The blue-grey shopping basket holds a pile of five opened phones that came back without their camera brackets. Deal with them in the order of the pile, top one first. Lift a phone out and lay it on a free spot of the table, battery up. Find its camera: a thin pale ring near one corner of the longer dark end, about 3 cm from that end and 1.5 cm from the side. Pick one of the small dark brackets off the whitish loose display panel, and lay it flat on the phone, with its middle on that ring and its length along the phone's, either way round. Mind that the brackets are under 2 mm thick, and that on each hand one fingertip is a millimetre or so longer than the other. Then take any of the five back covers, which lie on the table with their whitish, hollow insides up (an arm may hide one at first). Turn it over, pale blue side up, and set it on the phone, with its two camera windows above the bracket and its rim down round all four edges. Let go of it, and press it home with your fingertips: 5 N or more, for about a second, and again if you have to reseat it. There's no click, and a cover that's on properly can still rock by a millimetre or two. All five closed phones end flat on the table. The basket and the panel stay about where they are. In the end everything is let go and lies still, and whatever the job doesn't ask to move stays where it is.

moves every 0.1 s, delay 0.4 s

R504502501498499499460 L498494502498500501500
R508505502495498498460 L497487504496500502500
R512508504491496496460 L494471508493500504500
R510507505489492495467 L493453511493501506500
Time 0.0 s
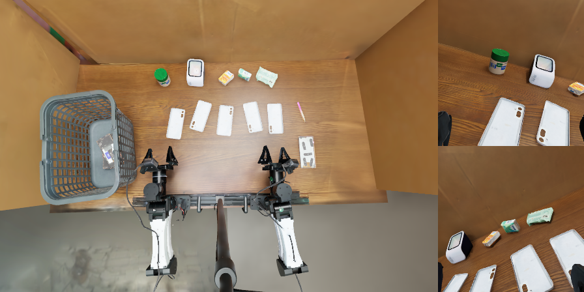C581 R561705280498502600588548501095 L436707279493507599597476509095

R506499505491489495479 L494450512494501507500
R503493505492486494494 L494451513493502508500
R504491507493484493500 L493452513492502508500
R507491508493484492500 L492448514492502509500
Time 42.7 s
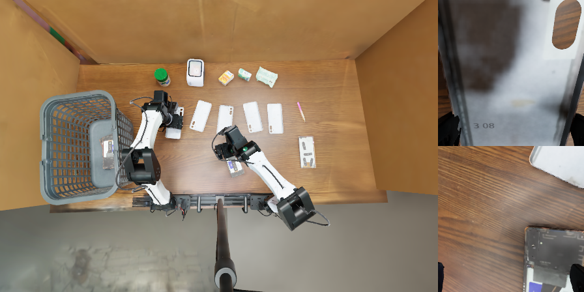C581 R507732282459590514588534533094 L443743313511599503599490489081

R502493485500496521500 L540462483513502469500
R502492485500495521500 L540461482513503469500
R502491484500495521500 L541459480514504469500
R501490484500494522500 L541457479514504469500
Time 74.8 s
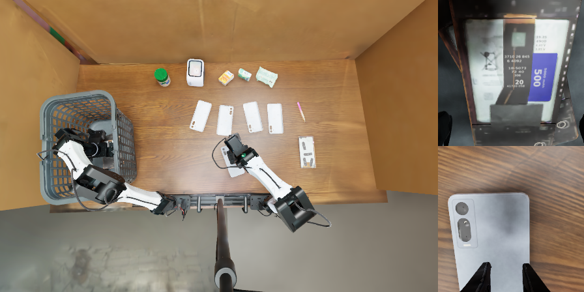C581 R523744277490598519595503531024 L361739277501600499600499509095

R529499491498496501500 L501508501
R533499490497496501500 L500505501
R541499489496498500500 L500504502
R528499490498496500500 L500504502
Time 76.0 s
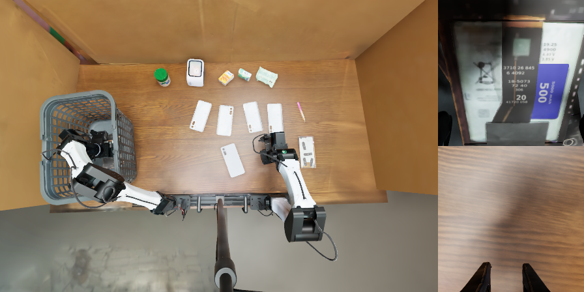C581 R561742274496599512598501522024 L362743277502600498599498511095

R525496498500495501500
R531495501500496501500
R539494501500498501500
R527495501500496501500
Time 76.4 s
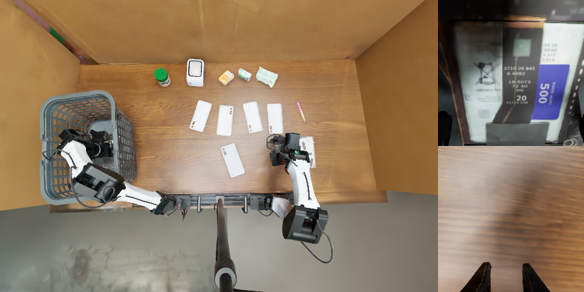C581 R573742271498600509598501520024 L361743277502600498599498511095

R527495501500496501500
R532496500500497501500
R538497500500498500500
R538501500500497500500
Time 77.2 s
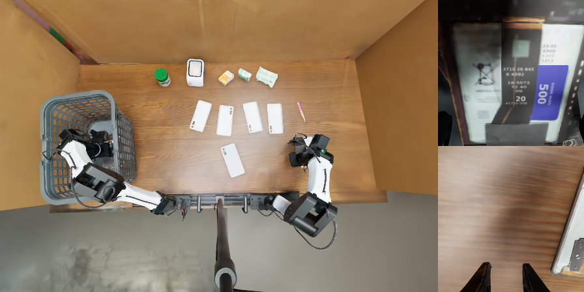C581 R595742269498600506598501517024 L362743277502600498599498511095

R525509502501498498500
R517505502
R515503502
R515502503
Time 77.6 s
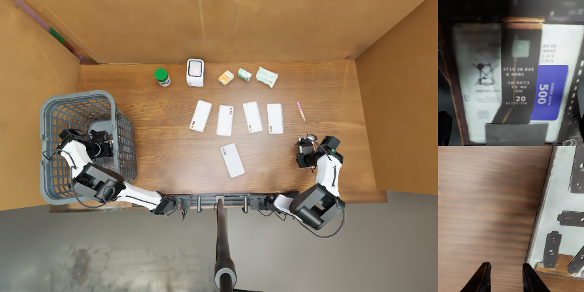C581 R604745268498600503598502517024 L362743277502600498599498511095

R516503503
R514503502
R513503503
R513502503501499499500
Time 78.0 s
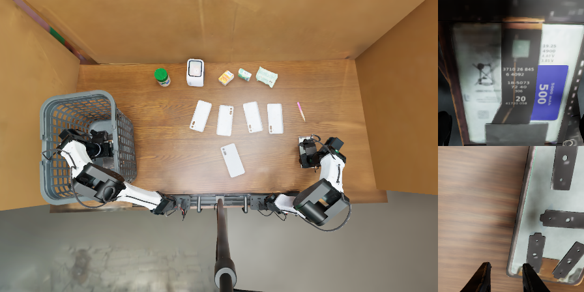C581 R608748267498600502598502518024 L362743277502600498599498511095

R512502503
R512501502
R509500502
R508499503
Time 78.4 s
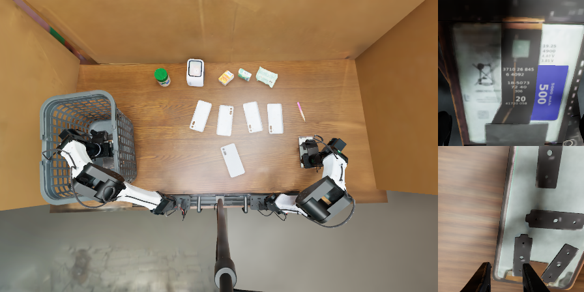C581 R611750267498600502598502518024 L362743277502600498599498511095

R506498503
R506498503
R506498503
R506498503
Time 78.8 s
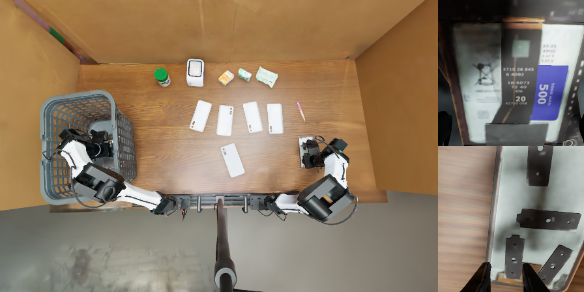C581 R613751267498600501598502518024 L362743277502600498599498511095

R504498502
R502499501
hold
hold
hold
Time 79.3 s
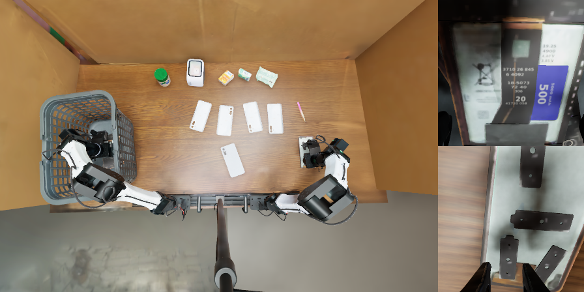C581 R614751268499600502598501518024 L362743277502600498599498511095

hold
hold
L500500500500500500494
L500500500500500500494
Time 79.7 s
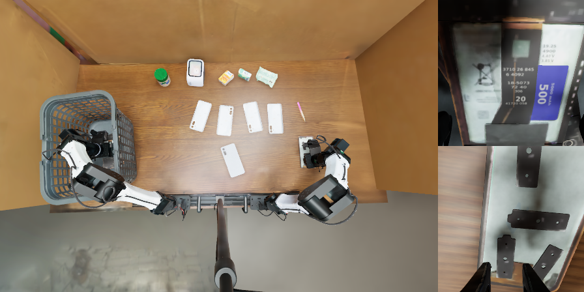C581 R615751268499600502598500519024 L362743277502600498599498511095

L500500500500500500487
L500500500500500500487
L500500500500500500487
L500500500500500500487
L500500500500500500487
L500500500500500500494
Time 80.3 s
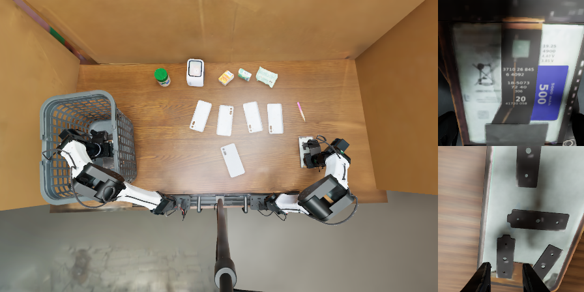C581 R615751268499600502598500519024 L362743277502600498599498511081

L500500500500500500494
L500500500500500500494
L500500500500500500504
hold
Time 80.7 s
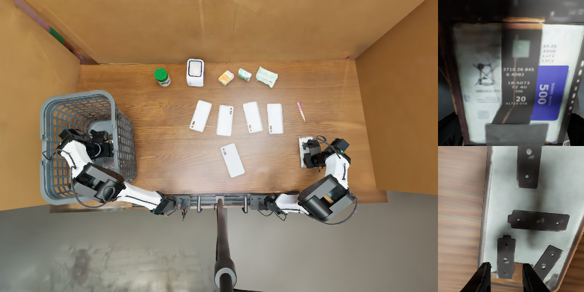C581 R615750268499600503598501519024 L362743277502600498599498511076

hold
L498489502502500503500
L496478503505500506500
L498463503504500504500
L500449503502500503500
L498446504503500504500
L493442508508500509500
L495439505509499511500
L497432503511499513500
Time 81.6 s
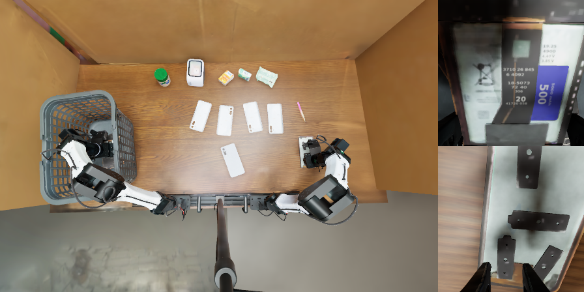C581 R615750268499600503598501519024 L362742277504600497599497510076

L496438504511499513500
L498438503511499513500
L499438502511499513500
L500434501512499513500
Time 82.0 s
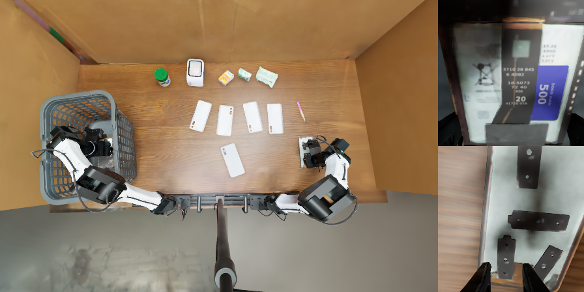C581 R615750268499600503598501519024 L362731278501600499600499510076

L500440502511499512500
L500439502511499513500
L502438501511499513500
L503434500512499514500
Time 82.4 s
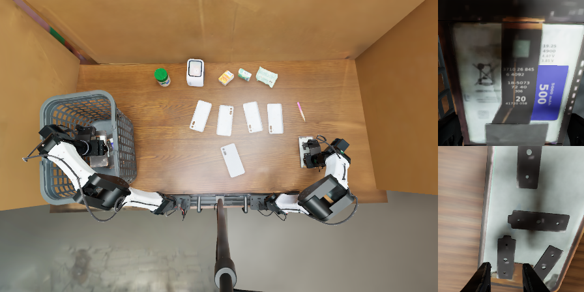C581 R615750268499600503598501519024 L361718278492599506599507510076

L502439500512499513500
L503437499512499513500
L504437499512499513500
L504433499513499514500
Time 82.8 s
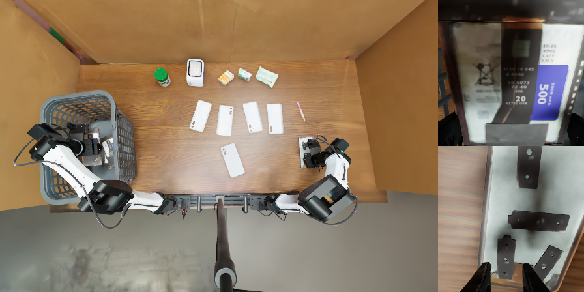C581 R615750268499600503598501519024 L360706279483598513598515511076

L505440499511499512500
L510439499512499512500
L514439501513500511500
L516440501513500511500
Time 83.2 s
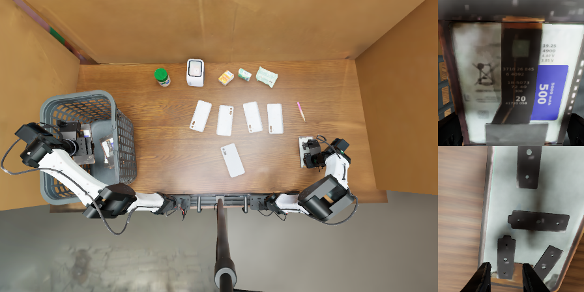C581 R615750268499600503598501519024 L360694279474595520596524512076

L525440504514499509500
L534444506514499506500
L532452505513499505500
L535460506513498503500
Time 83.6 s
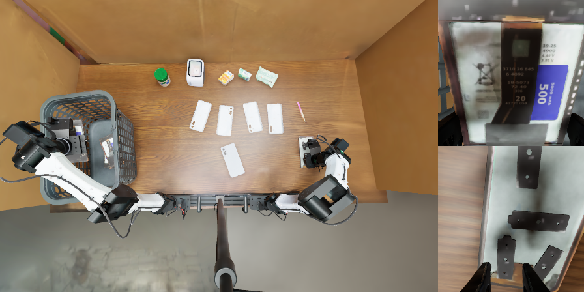C581 R615750268499600503598501519024 L361682281467591526594530514076

L540466506513498500500
L545470507513498498500
L548474507513498497500
L549480506511497495500
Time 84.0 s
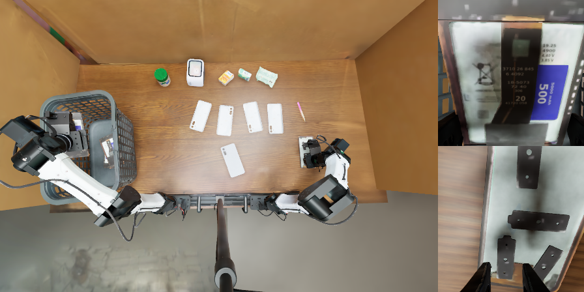C581 R615750268499600503598501519024 L368673284465588534594532515076

L549486507510497493500
L536489503509497494500
L536490502508496493500
L538488503508497493500
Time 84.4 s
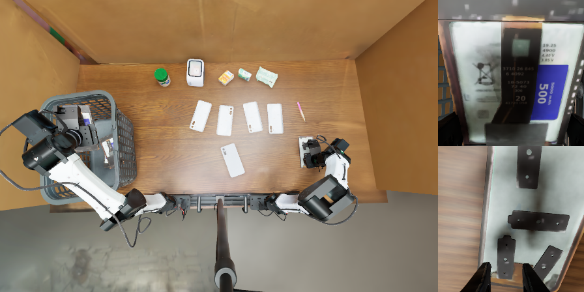C581 R615750268499600503598501519024 L381667290468585541595528516076

L545487506509498492500
L536487501508497494500
L536488500507496493500
L538489501507496493500
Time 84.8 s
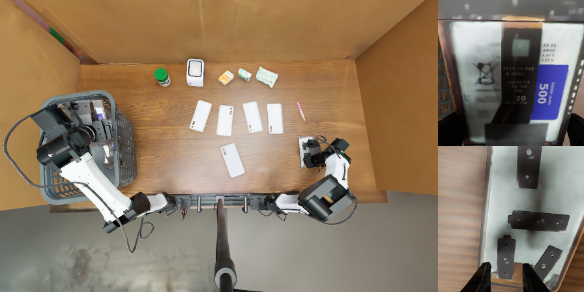C581 R615750268499600503598501519024 L393667294474586545597520517076

L543490502507497492500
L532489498506496494500
L530491496506495495500
L533494495505495495500
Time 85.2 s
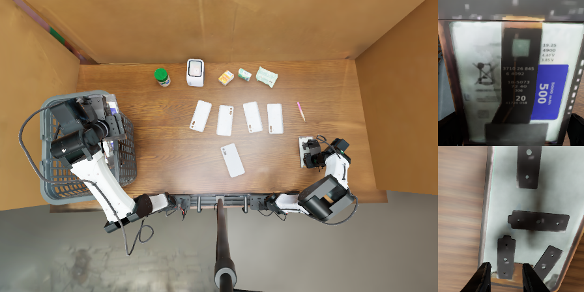C581 R615750268499600503598501519024 L405667299481585548598512516076

L540495496505496495500
L526492494506495497500
L523495491505494498500
L525499489504493498500
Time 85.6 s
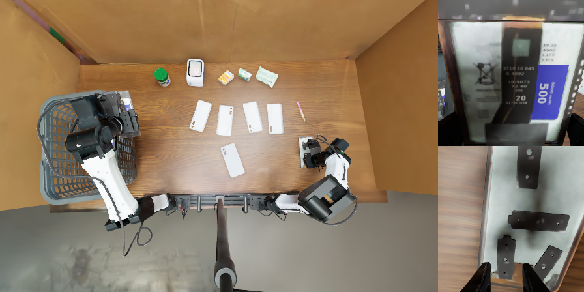C581 R615750268499600503598501519024 L418668302488586549599505515076

L532502488503494498500
L521498490503494499500
L518501488502493500500
L519504486502493500500
